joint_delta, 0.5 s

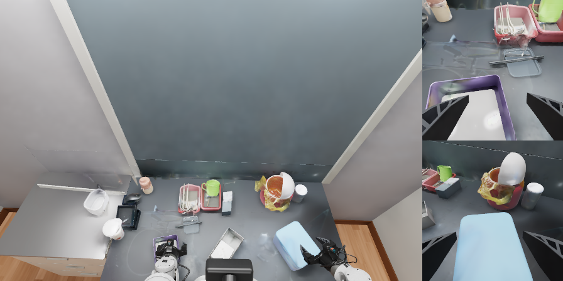R joints 5 49 -30 -121 50 8 34, 265 -411 229, 76 31 -57, 39 -92 1, 89. L joints 137 -91 -96 -135 -2 46 -3, 280 243 98, 66 4 -75, 6 -100 1, 90. Camera -61 47 1329, 65 2 -76, 3 -100 1

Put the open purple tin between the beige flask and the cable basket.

L519486557485495508575500
